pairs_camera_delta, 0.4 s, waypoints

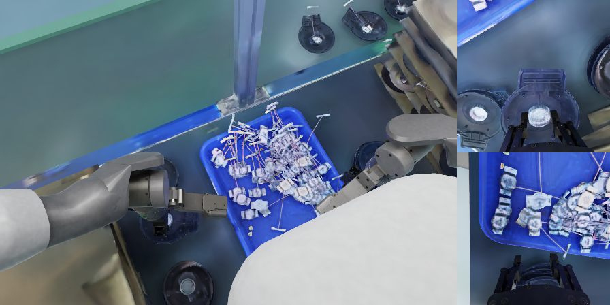R 278 90 833, -1 37 93, -62 -73 28, 41. L -137 144 815, 0 35 94, 3 94 -35, 31. Camera 895, 0 -36 -93

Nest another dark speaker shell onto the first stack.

R: position x=-92 y=+23 z=-9 rotation rx=-1.7 ry=+8.8 rz=+33.6 grip=-1 | L: position x=+19 y=+59 z=-32 rotation rx=-1.0 ry=+12.9 rz=+32.1 grip=-16
